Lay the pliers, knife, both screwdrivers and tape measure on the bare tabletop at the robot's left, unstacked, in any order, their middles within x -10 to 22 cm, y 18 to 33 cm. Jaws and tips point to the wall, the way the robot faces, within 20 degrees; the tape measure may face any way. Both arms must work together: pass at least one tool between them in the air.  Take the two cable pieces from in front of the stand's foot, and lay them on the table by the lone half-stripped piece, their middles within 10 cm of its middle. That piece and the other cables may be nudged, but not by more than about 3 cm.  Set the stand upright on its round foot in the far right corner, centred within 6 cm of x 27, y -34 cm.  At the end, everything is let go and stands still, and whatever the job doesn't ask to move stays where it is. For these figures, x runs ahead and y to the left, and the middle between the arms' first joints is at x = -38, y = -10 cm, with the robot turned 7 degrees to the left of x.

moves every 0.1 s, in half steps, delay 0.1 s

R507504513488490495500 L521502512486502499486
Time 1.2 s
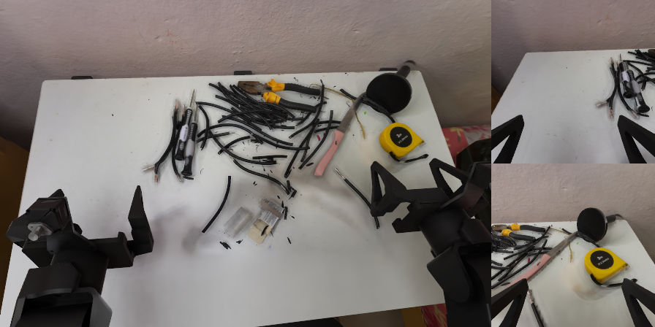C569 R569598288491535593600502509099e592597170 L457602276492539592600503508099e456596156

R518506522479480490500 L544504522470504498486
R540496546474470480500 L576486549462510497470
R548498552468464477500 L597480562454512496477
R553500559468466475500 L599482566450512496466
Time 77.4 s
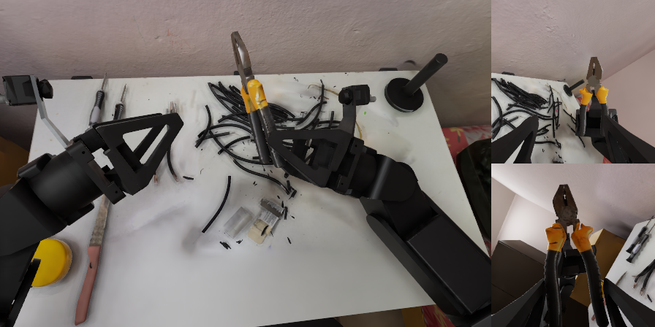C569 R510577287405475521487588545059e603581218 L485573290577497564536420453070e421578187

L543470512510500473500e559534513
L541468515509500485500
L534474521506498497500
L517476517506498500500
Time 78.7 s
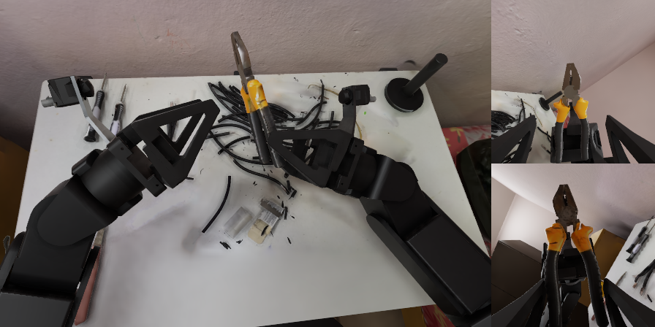C569 R510577287405475521487588545059e603581218 L494569292575480563522418447074e432584190

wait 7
L511498507
L525498514498500500500
L539500519
L543506518
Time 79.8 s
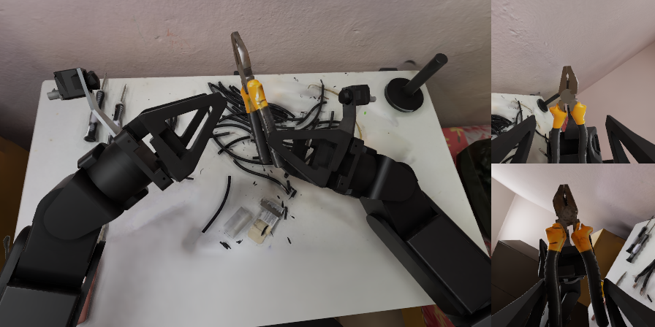C569 R510577287405475521487588545059e603581218 L497567294575479562522418446074e434584192

L533512517
L527512514
L523512514
L525510512
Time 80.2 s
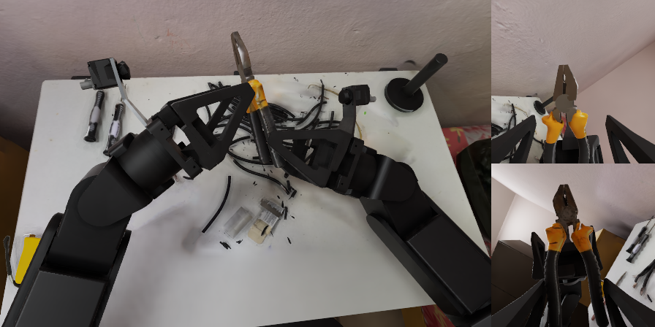C569 R510577287405475521487588545059e603581218 L503567297576479562521418446074e438585196

L523510512
L521510512
L513512507
L506512504
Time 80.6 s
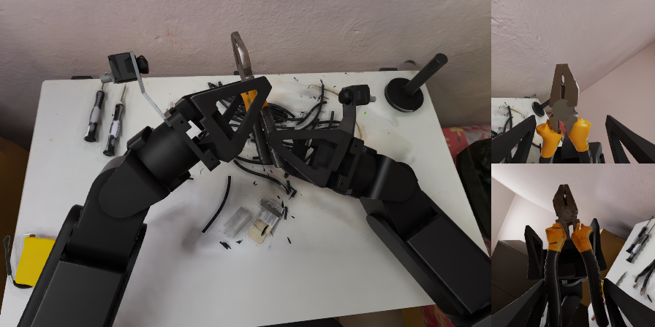C569 R510577287405475521487588545059e603581218 L507567298576479562521418446074e441585198

L502514502496498502490
L500512502496498502490
L502510500498500502460
L502508498498500502460
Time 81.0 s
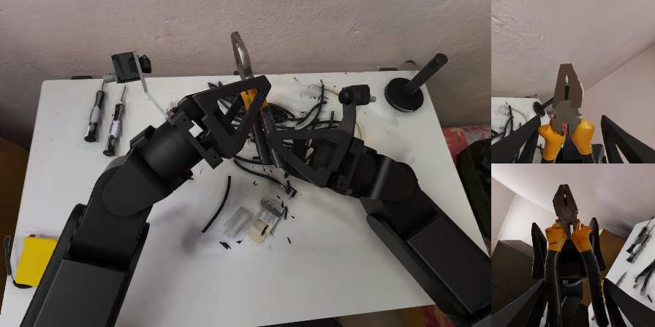C569 R510577286405475521486588546059e603581218 L508568299575480563522418448059e441585199

L502506496500500500460
L502504496500502500460
L504506496500502502460
L502504498
